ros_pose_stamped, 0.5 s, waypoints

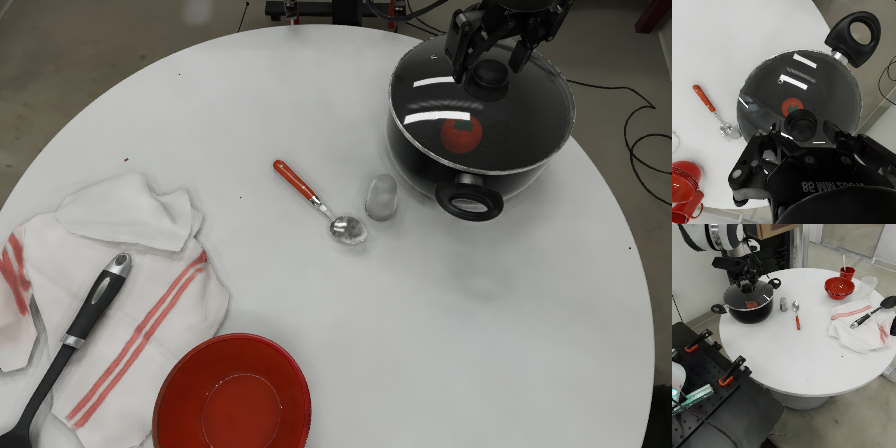R 488 160 143, 0 1 -100, -30 95 1, 75. Camera 903 -43 549, -45 1 -89, 2 100 0
pose: {position: {x: 0.4884, y: 0.1595, z: 0.1435}, orientation: {x: -0.154, y: 0.988, z: 0.004, w: 0.000}}
gripper: {position: 0.0745}

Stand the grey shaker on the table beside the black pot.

pose: {position: {x: 0.5017, y: 0.1401, z: 0.1879}, orientation: {x: -0.072, y: 0.997, z: 0.010, w: -0.013}}
gripper: {position: 0.0740}
